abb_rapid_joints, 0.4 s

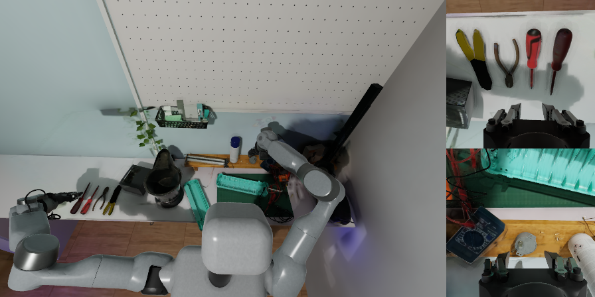R joints 73 64 -116 76 -11 47 -35, 664 -207 161, 39 1 -92, -4 100 0, 61. L joints 57 29 21 -62 77 -8 -49, 396 792 137, 67 0 -74, 0 100 0, 37. Camera -108 0 1118, 66 0 -75, 2 -100 2
T_ROB_R: MoveAbsJ [72.9,63.6,-116.3,75.7,-11.3,46.6,-34.6], vmax, fine, tool0;
T_ROB_R: g_MoveTo 61.4;
T_ROB_L: MoveAbsJ [56.9,28.9,21.1,-62.1,76.6,-8.3,-48.7], vmax, fine, tool0;
T_ROB_L: g_MoveTo 37.4;

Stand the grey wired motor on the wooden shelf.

Stop;
